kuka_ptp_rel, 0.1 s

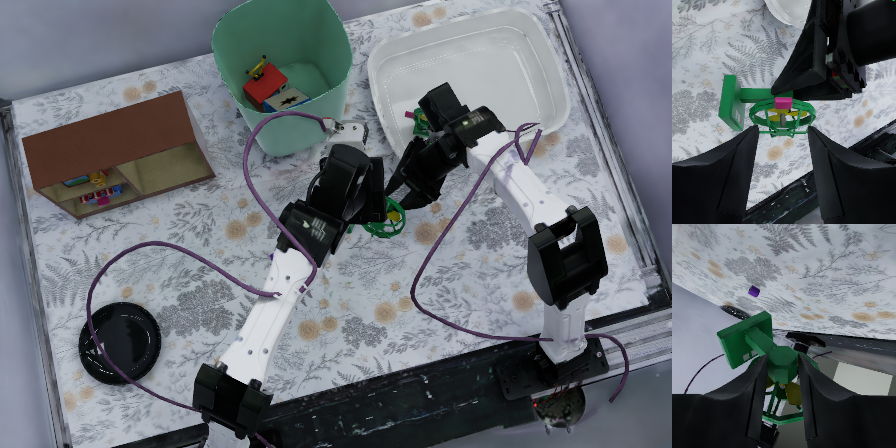R joints 13 117 95 -62 -36 62, 356 -97 134, -4 58 -81, -74 -57 -36, 28. L joints -42 113 114 -52 5 -27, 347 -49 228, 41 -49 -77, -36 -86 35, 45. Camera 57 88 1387, 22 -6 -97, -27 -96 0

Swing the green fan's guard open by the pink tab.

R: GRIP(0.0)
L: PTP_REL {A1 0.03, A2 0.10, A3 0.23, A4 -0.21, A5 0.09, A6 0.03}
L: GRIP(44.1)
